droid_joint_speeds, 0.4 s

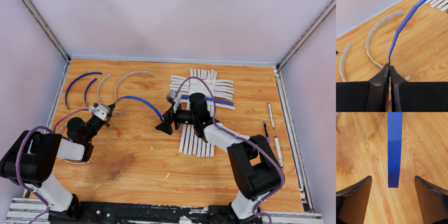R joints 23 109 56 23 -49 -3, 355 -12 85, 21 92 -33, 88 -33 -35, 69. L joints -5 110 27 79 24 17, 421 205 83, 87 -49 -8, -49 -83 -26, 1. Camera 49 -48 855, 41 1 -91, 2 -100 0

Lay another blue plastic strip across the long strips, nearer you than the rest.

[0.00, 0.01, 0.00, 0.02, 0.01, 0.00, 0.20, 0.01, 0.02, 0.00, 0.02, 0.02, 0.00, 1.00]
